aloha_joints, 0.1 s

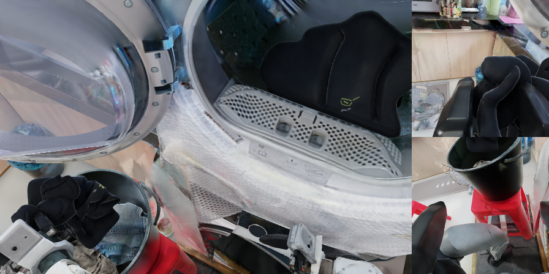R joints 18 -28 0 -51 42 57 30, 183 -41 -192, 42 82 -39, 75 -55 -36, 78. L joints 0 41 20 -29 -60 39 53, 300 349 -137, 77 59 -24, 61 -79 6, 34. Camera 82 71 404, 53 -9 -84, -17 -98 0
[-0.005, 0.718, 0.353, -0.513, -1.055, 0.682, 0.931, 0.43, 0.309, -0.495, -0.002, -0.883, 0.729, 1.001, 0.528, 1.00]

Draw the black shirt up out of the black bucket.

[0.051, 0.797, 0.455, -0.597, -1.126, 0.715, 0.843, 0.00, 0.309, -0.497, -0.001, -0.882, 0.732, 0.999, 0.525, 1.00]
